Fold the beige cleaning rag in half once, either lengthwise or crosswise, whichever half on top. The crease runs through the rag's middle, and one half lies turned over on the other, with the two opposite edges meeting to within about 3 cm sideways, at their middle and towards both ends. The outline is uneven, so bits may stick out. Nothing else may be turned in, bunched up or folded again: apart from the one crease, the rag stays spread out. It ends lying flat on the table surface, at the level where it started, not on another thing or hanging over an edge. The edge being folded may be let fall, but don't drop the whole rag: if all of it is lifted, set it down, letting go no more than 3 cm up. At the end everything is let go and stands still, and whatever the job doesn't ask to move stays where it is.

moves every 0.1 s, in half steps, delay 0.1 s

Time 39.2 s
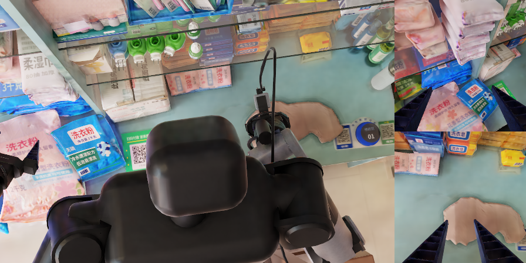C581 R554868321502585553597485520046e582796231 L389810295521556580597498477104e407759183

R493552481485506492489
R489552480485504494494
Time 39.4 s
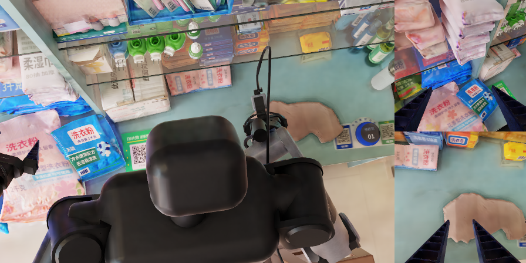C581 R553874319505587548597483519036e579797232 L389810295521556580597498477104e407759183

R494542483489504494500
R496534487491504495500
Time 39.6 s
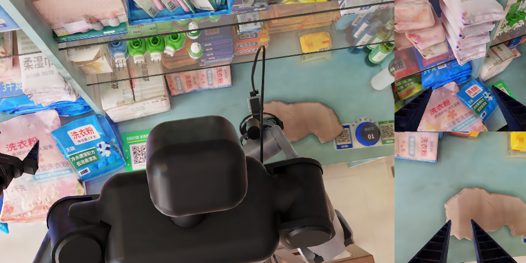C581 R553878318508589545597482518035e576799234 L389810295521556580597498477104e407759183

R494528489493502495495e499508524
R495522493495502495495e507504523
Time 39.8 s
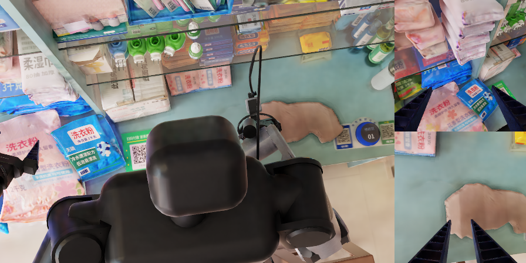C581 R552881317510590542597481517033e576800236 L389810295521556580597498477104e407759183

R499518494494500497500
R499516494494500497500
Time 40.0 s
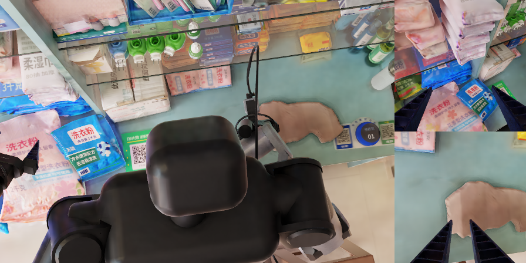C581 R552882316511591541597481517031e576800238 L389810295521556580597498477104e407759183

R499516494494502497500
R497516493
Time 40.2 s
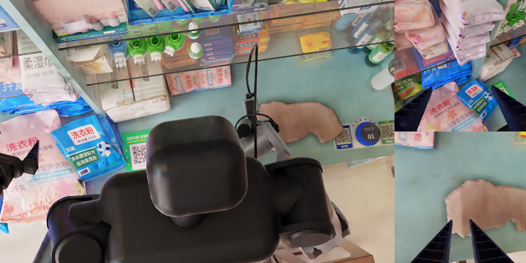C581 R552884316512591539596480517031e575801238 L389810295521556580597498477104e407759183

R499514494496502497500e508502517
R499512494e511500520
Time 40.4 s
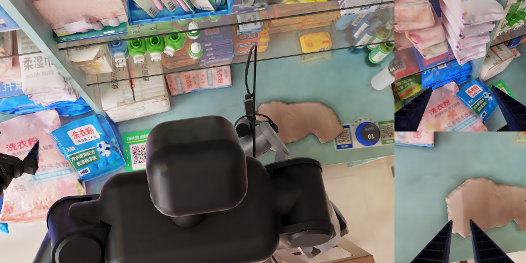C581 R552885315512592538597480516031e575801239 L389810295521556580597498477104e407759183

R500506500
hold
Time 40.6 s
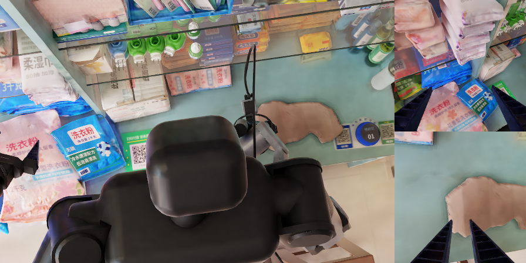C581 R551885315513592537596479516031e576801241 L389810295521556580597498477104e407759183

hold
hold
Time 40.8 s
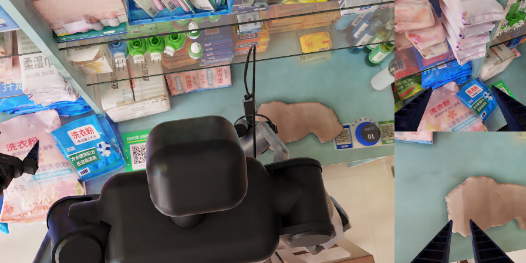C581 R552886315513592537596479516031e576801241 L389810295521556580597498477104e407759183

R492526497
R484546496
R487536494
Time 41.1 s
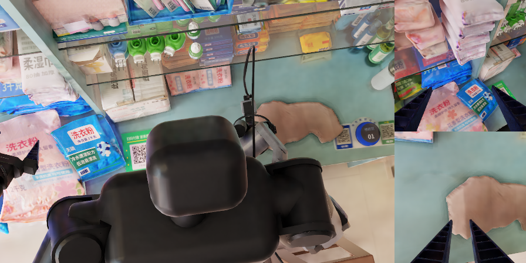C581 R550890314513592537597480516031e575802242 L389810295521556580597498477104e407759183

R490530497
R490530499e499504518
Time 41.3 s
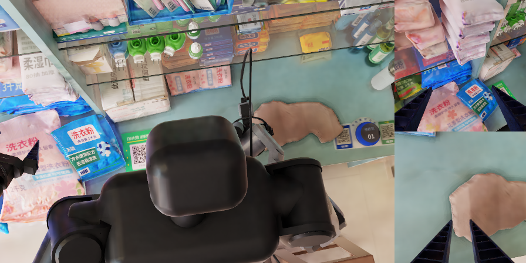C581 R549893314513592537596479516031e574802243 L389810295521556580597498477104e407759183

R491528495e503502521
R494522497
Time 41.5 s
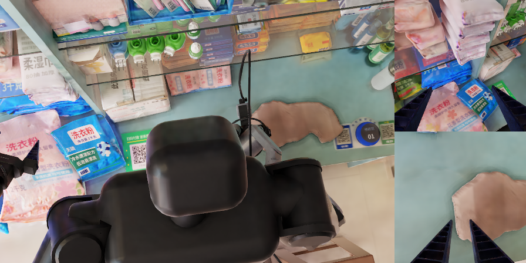C581 R548895314513592537597480516031e573803244 L389810295521556580597498477104e407759183

R496518497
R498516500
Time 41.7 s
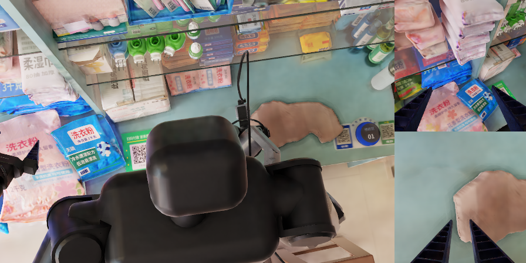C581 R547898314513592537596480517031e573803245 L389810295521556580597498477104e407759183

R500514502
R500514500e506500517
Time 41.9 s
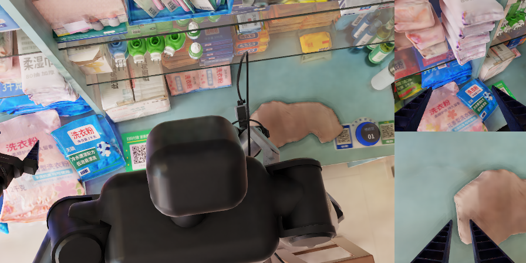C581 R547899314513592537596480517031e573803246 L389810295521556580597498477104e407759183

R500510500e508500517
R500510500
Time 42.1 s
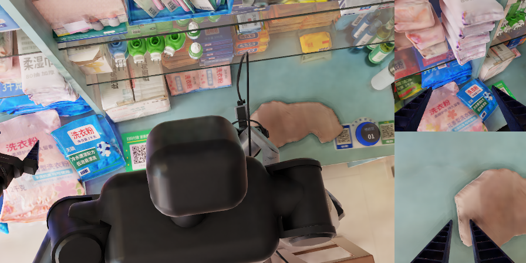C581 R547900314513592537596479516031e573803247 L389810295521556580597498477104e407759183

R500510500
R500506498500500500469
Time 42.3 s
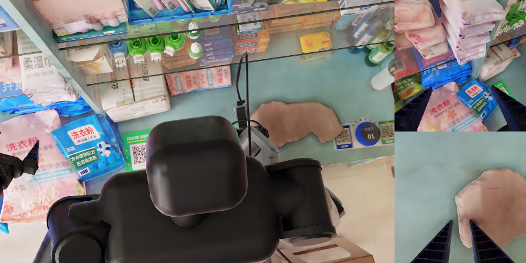C581 R547901314513592537596480517031e574803247 L389810295521556580597498477104e407759183

R501504496498502500469
R501502496498500500483
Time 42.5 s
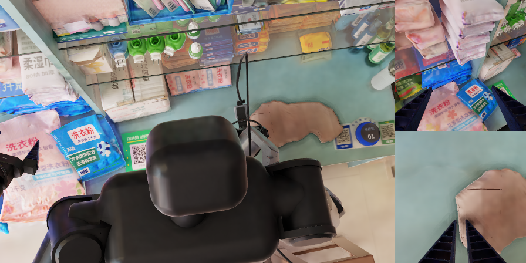C581 R547901314513592538596479517013e573803248 L389810295521556580597498477104e407759183

R501502496500500500491
R500502498500500500491
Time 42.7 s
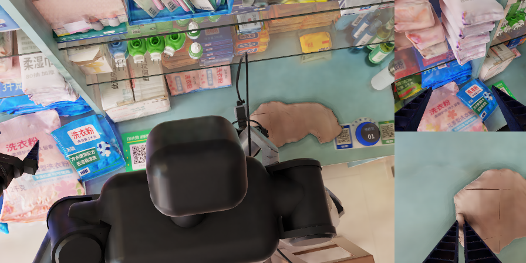C581 R547901314513592537597480516010e573803248 L389810295521556580597498477104e407759183

R501502496498500500491
hold
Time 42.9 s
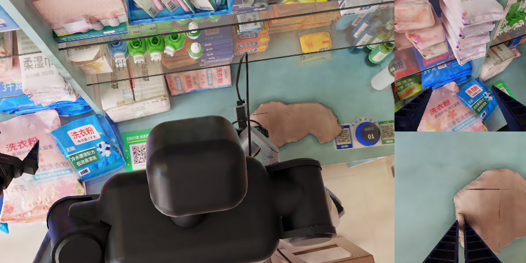C581 R547901314513592537597480516010e573803248 L389810295521556580597498477104e407759183

hold
hold
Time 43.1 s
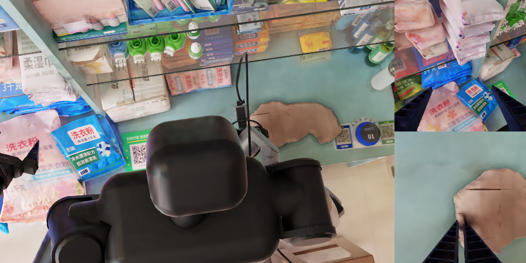C581 R547902314513592537596480517010e573803248 L389810295521556580597498477104e407759183

hold
R492478499504500501491
R484454498508500503491
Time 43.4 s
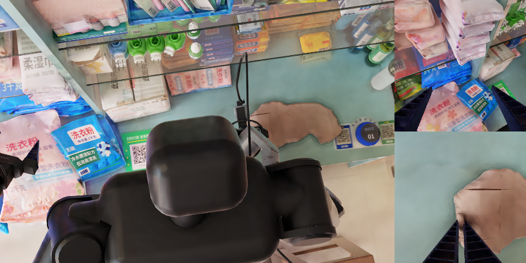C581 R547901313514592537596479516010e574803247 L389810295521556580597498477104e407759183

R484422502513500510491
R493402505514500514491
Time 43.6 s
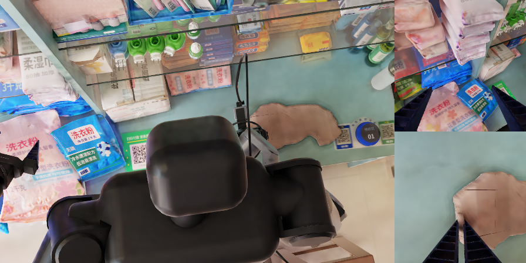C581 R546894313511591540597481516010e577801243 L389810295521556580597498477104e407759183

R513400508516502516491
R528402514516504518491
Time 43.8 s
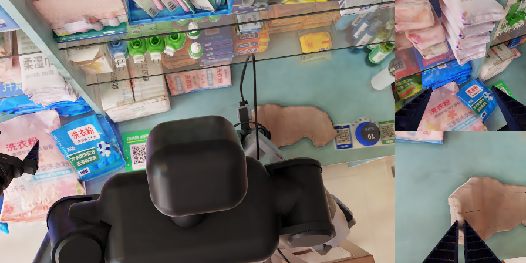C581 R547884313507589544598486515010e582798239 L389810295521556580597498477104e407759183

R550414515511504520491
R564422521509506520491
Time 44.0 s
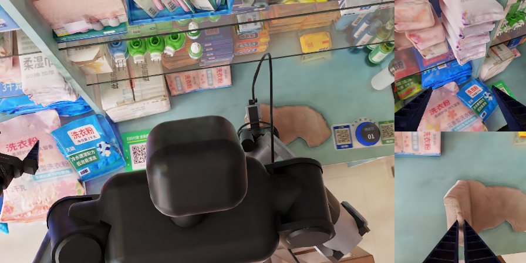C581 R552876313500588547599493513009e590792236 L389810295521556580597498477104e407759183

R572442521508506515491
R564456519506504513491
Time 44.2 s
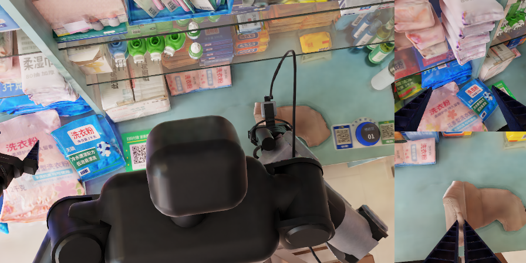C581 R558871314498588548599497511009e596787234 L389810295521556580597498477104e407759183

R556466516503504508491
R556474518503502510491
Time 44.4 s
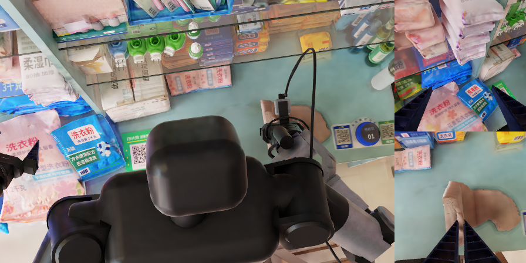C581 R566868316495587549600502508009e604780234 L389810295521556580597498477104e407759183

R560482517502502512491
R571490514501504508491
